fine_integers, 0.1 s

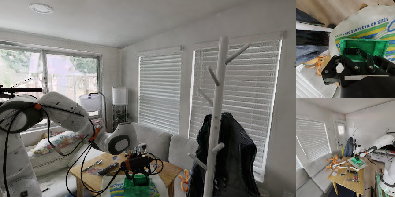R 484 -167 53, 18 -19 -96, -71 66 -26, 66. Camera -48 -728 622, 70 70 -13, 71 -71 3
48387,-16665,5339,-12069,27766,-3856,6592

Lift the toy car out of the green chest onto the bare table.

48011,-16987,4080,-12023,27774,-3845,6636
